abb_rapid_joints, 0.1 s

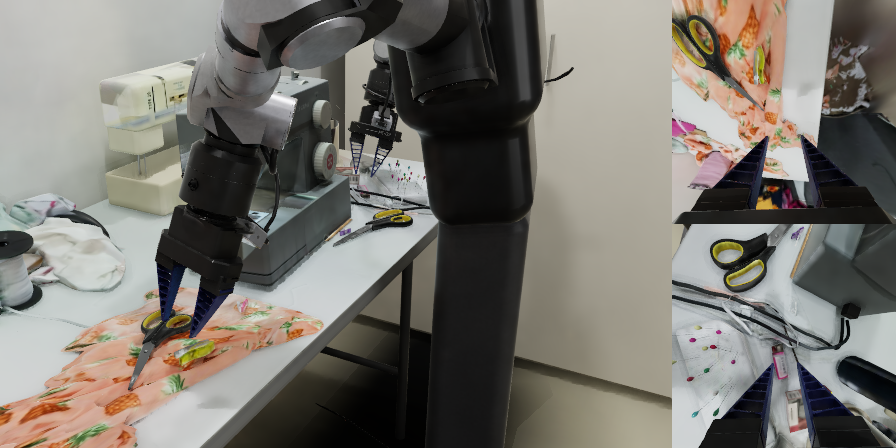R joints 14 -71 -6 -95 86 -68 -27, 251 -430 58, 11 39 -91, 94 26 23, 35. L joints -81 100 -104 -136 53 61 128, 281 393 121, 21 22 -95, -93 34 -13, 49. Camera -129 1082 586, 26 -88 -39, -96 -28 0
T_ROB_R: MoveAbsJ [13.9,-71.2,-6.5,-95.4,86.3,-68.3,-26.6], vmax, fine, tool0;
T_ROB_R: g_MoveTo 35.1;
T_ROB_L: MoveAbsJ [-81.3,100.4,-103.5,-135.9,52.9,61.3,127.9], vmax, fine, tool0;
T_ROB_L: g_MoveTo 49.1;

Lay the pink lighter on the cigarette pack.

T_ROB_R: MoveAbsJ [12.5,-72.0,-5.7,-94.4,87.3,-69.0,-27.1], vmax, fine, tool0;
T_ROB_L: g_MoveTo 50.3;
